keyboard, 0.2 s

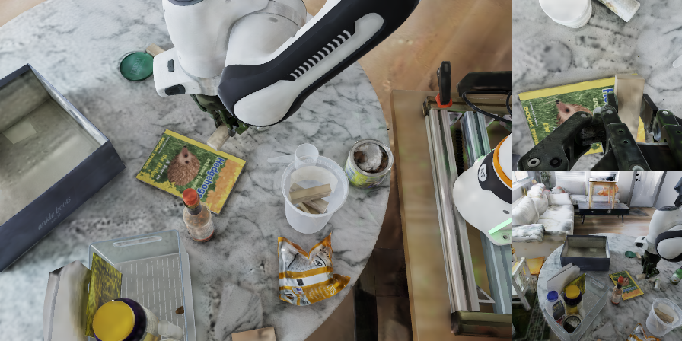R -58 692 442, 6 100 7, 81 0 -59, 25. Camera 816, 0 89 45, 100 0 0

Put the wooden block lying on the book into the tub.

> d18 r12 s15 i1 l1 x25
